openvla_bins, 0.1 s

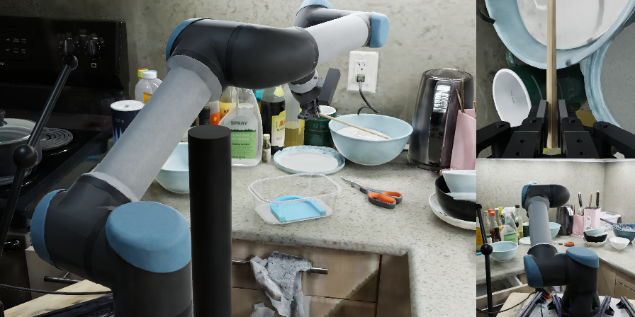R 202 -124 1673, 29 43 86, -35 88 -32, 7. Camera 631, 0 -93 -37

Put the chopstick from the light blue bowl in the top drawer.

127 123 124 128 128 128 1
